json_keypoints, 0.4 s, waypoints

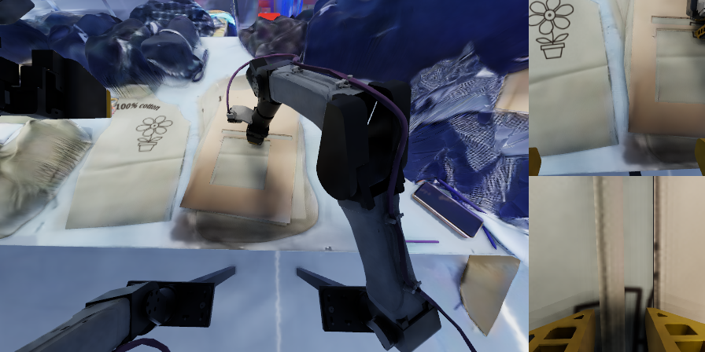R 485 56 31, 14 36 -92, 99 -12 11, 27. L 274 274 316, 49 2 -87, 0 -100 -2, 93. Camera 105 3 452, 46 2 -89, 2 -100 -1
{"right": {"points": [468.1, 12.6, 142.0, 462.0, 58.4, 28.9, 508.0, 53.0, 33.8]}, "left": {"points": [215.8, 271.8, 421.2, 274.2, 217.3, 315.3, 274.5, 330.3, 317.6]}}

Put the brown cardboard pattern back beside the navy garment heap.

{"right": {"points": [467.3, 13.2, 140.8, 457.8, 58.1, 27.4, 504.3, 53.1, 31.2]}, "left": {"points": [215.7, 271.8, 421.2, 274.2, 217.3, 315.4, 274.5, 330.3, 317.7]}}
